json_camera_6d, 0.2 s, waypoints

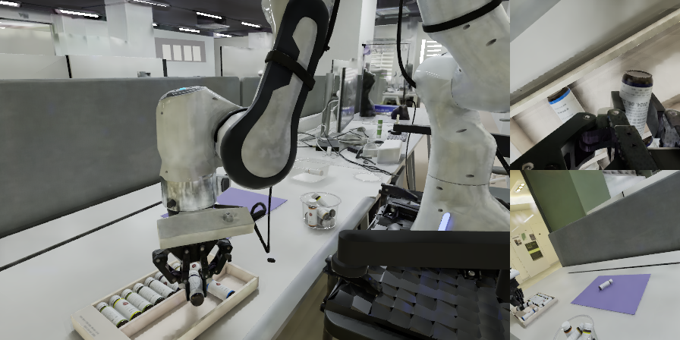R -105 213 573, 0 96 28, -94 10 -33, 24. Camera 417, 0 -96 -28
{"arm": {"position": [-0.105, 0.213, 0.573], "rotation": [0.342, 0.262, -0.902, -0.940, 0.100, -0.328], "gripper": 0.024}}

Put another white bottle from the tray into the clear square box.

{"arm": {"position": [-0.090, 0.133, 0.573], "rotation": [0.349, 0.262, -0.900, -0.937, 0.099, -0.335], "gripper": 0.000}}
